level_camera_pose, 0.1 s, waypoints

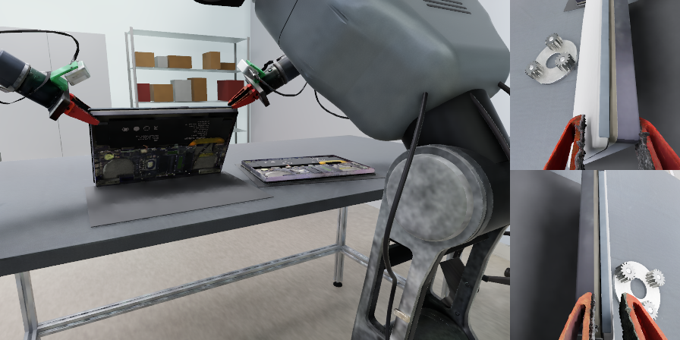R -53 35 908, -84 53 -12, -40 -47 79, 16. L -361 60 752, 59 54 59, 44 40 -81, 26. Camera 254, 0 23 97, 100 0 0
R487509477416553488460453579016 L410515438559554559544540419026

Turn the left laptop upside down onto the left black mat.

R487508476414551491462448577038 L410514440559553561546540421007
